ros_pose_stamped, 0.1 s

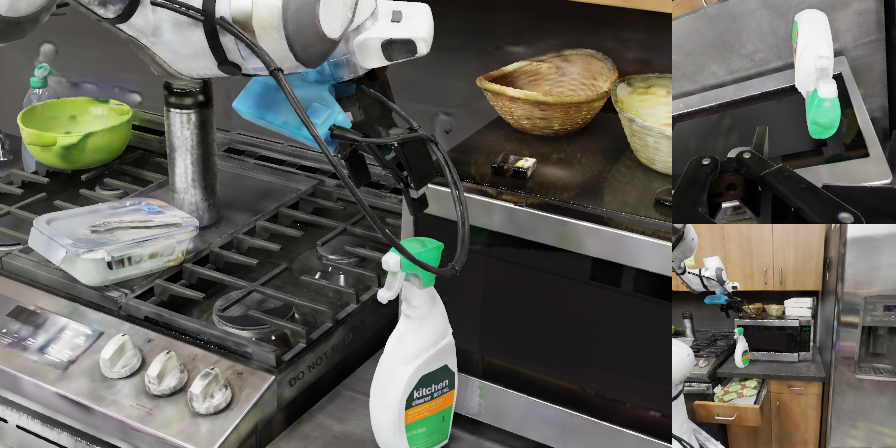R 537 289 341, 36 4 -93, -11 99 0, 89. Camera -33 -549 768, 47 78 -41, 86 -52 0
pose: {position: {x: 0.5365, y: 0.2893, z: 0.3414}, orientation: {x: -0.052, y: 0.982, z: 0.011, w: 0.182}}
gripper: {position: 0.0887}

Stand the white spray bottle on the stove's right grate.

pose: {position: {x: 0.5457, y: 0.2973, z: 0.3415}, orientation: {x: -0.046, y: 0.981, z: 0.011, w: 0.190}}
